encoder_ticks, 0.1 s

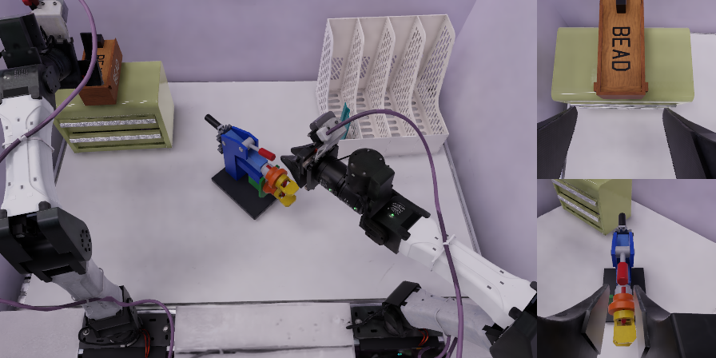R joints 40 58 46 6 -2 -1, 281 -60 291, 74 66 -11, 67 -74 1, 26. L joints 12 98 111 -43 7 4, 471 388 340, 86 5 -51, 6 -100 -1, 86. Camera -165 16 952, 51 -4 -86, -4 -100 2
2502,2708,2571,2114,2028,2040,26,2188,3163,3310,1558,2133,2098,86

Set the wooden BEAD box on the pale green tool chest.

done
